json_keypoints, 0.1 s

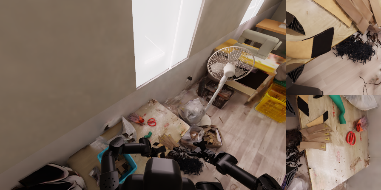R 410 -295 234, 57 47 -67, 64 -77 0, 88. L 364 -45 44, 10 -37 -92, -96 -27 0, 56. Camera -62 69 1410, 66 4 -75, 6 -100 0
{"right": {"points": [342.0, -351.9, 315.0, 375.7, -253.6, 234.1, 444.8, -337.0, 234.1]}, "left": {"points": [351.5, -1.1, 155.1, 327.5, -55.3, 44.1, 400.4, -34.8, 44.2]}}

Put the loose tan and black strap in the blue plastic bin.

{"right": {"points": [342.1, -352.0, 315.0, 376.0, -254.0, 234.1, 444.6, -336.8, 234.1]}, "left": {"points": [350.4, -1.8, 153.7, 325.9, -56.2, 42.7, 399.6, -35.4, 42.7]}}
